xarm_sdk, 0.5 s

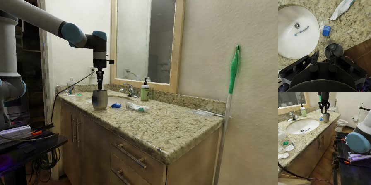R 386 -313 132, 6 4 -100, -80 -60 -7, 39. Camera -273 -846 222, 91 39 -15, 40 -92 4
arm.set_servo_cartesian([385.9, -312.9, 131.9, -176.1, 0.0, -53.2])
arm.set_gripper_position(390)

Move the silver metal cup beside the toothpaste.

arm.set_servo_cartesian([386.3, -313.4, 101.9, -176.1, 0.2, -53.2])
arm.set_gripper_position(352)
